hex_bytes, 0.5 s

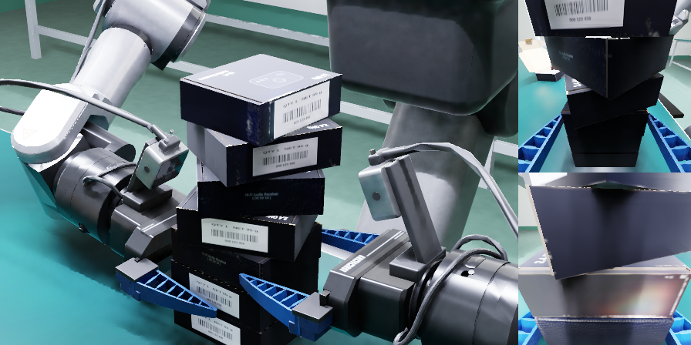R -16 425 666, 78 16 -60, -61 0 -79, 100. L 28 376 630, -78 7 62, 62 0 79, 100. Camera 465, 0 42 91, 100 -1 0

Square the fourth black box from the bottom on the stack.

8917FB7E980886E7F200088F87372F9EA8057D7000
